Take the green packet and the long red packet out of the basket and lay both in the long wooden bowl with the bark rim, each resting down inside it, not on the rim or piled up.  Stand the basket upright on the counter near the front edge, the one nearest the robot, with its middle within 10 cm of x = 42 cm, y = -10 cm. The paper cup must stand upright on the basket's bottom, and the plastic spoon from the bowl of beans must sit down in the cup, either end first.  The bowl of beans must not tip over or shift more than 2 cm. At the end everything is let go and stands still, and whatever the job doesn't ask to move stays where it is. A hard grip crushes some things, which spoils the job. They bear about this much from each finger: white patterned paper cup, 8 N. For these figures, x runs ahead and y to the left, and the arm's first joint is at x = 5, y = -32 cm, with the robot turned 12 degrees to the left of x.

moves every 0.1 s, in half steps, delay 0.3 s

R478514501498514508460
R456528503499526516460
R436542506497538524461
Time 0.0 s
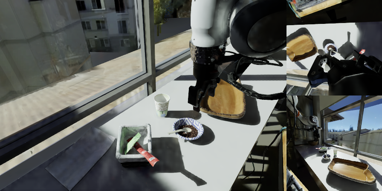C534 R547593361510599507428512431088e646487317

R428550504496544526471
R424552504494546528482
R424552506494548528492
R424550506494548528500
R424548504494548528500
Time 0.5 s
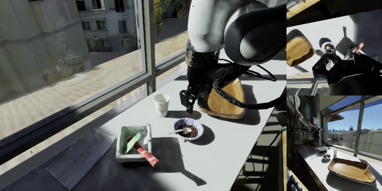C534 R540597361502600506419505441053e643487319

R422548505494548528500
R422548505494548528500
R422548505494550528500
R424548506494548528500
R424548508496548528500
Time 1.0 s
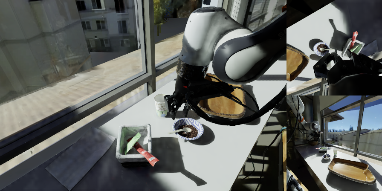C534 R525607363484599505406487469045e634488325

R424548510496548528500
R424548508496546528500
R422548509496546528500
R426542508496542526500
R428538508495538524500
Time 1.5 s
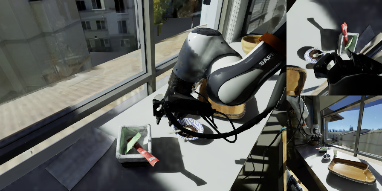C534 R511616364469595509405469498045e624491331

R434532508495532520500
R440526510497528518500
R454516509499520514500
R458512508499518512500
R464510508499516512500
